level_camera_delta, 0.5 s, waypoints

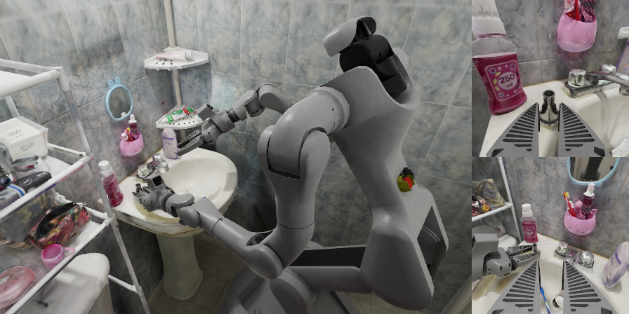R -219 609 948, -83 54 -10, -12 0 99, 42. L -386 757 858, -68 36 64, 69 4 72, 37. Base. Camera 775, 0 56 83, 100 0 0

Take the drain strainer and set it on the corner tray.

R500500500500500500499 L500500500500500500494 B500500500
